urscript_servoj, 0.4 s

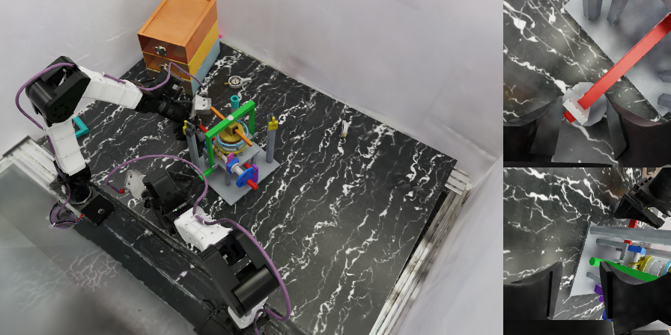R joints 76 85 46 1 14 -47, 164 59 116, 42 67 -61, 73 15 67, 50. L joints -9 100 49 -2 29 32, 370 180 36, 45 -56 -69, -78 -63 0, 54. Camera -167 -423 1105, 42 31 -85, 60 -80 1
servoj([1.3240, 1.4906, 0.7982, 0.0208, 0.2395, -0.8128]) # right
rq_move(114) # right
servoj([-0.1552, 1.7383, 0.8521, -0.0328, 0.5004, 0.5565]) # left
rq_move(102) # left

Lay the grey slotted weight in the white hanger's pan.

rq_move(113) # right
servoj([-0.1557, 1.7367, 0.8543, -0.0119, 0.5104, 0.5555]) # left
rq_move(218) # left
